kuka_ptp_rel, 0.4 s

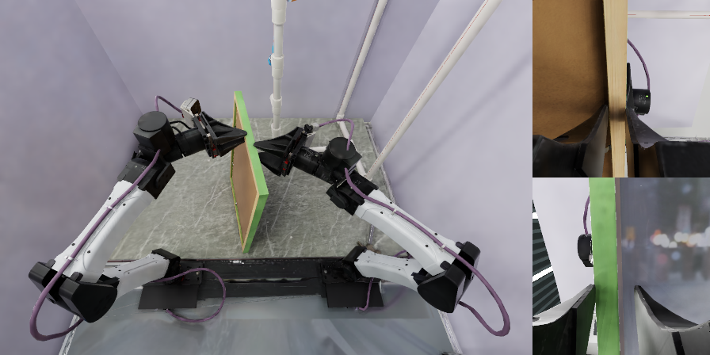R joints 40 64 57 11 -22 99, 222 8 417, 47 88 8, -7 13 -99, 35. L joints -23 65 67 -4 38 -89, 257 54 431, 48 -88 -1, 1 -1 100, 16. Camera -123 6 855, 52 -3 -86, -2 -100 2

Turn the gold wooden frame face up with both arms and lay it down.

R: PTP_REL {A1 -0.14, A2 -0.16, A3 -0.01, A4 -0.20, A5 0.03, A6 -0.29}
R: GRIP(25.1)
L: PTP_REL {A1 0.27, A2 0.15, A3 0.03, A4 0.11, A5 0.27, A6 0.01}
L: GRIP(0.0)
